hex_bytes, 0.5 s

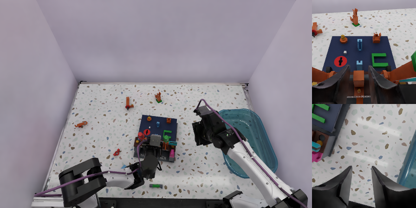R 197 815 368, -17 82 55, 96 0 30, 34. L -12 856 382, 14 10 99, 99 -1 -14, 32. Camera 996, -1 83 56, 100 1 0

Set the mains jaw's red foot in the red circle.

80080080080080080099B8868C058964674CA337C6
